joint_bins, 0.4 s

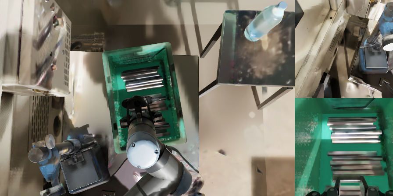R joints -66 -105 -109 -40 79 34, 629 -223 148, 33 -7 -94, -19 -98 0, 34. L joints -77 -53 -113 -77 84 12, 363 225 427, 47 0 -88, 0 -100 0, 88. Camera 572 -242 1020, 11 -2 -99, -34 -94 -2

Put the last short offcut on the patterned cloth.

148 178 107 95 123 148 44 128 128 128 128 128 128 255
